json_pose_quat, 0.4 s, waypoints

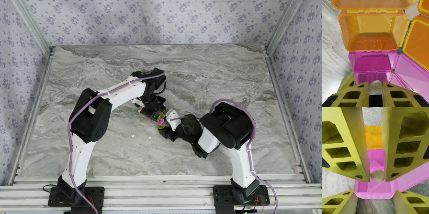R 301 -20 12, 57 71 -42, 78 -63 -1, 37. L 314 -6 41, -16 -32 -94, 80 -60 7, 11. Camera -164 -15 963, 50 0 -87, -1 -100 -1
{"right": {"position": [0.301, -0.020, 0.012], "rotation": [0.235, -0.760, -0.363, -0.485], "gripper": 0.037}, "left": {"position": [0.314, -0.006, 0.041], "rotation": [0.108, 0.882, 0.436, -0.142], "gripper": 0.011}}

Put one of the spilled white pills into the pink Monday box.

{"right": {"rotation": [0.235, -0.760, -0.364, -0.485], "gripper": 0.000}, "left": {"position": [0.314, -0.005, 0.041], "rotation": [0.107, 0.882, 0.437, -0.142], "gripper": 0.021}}
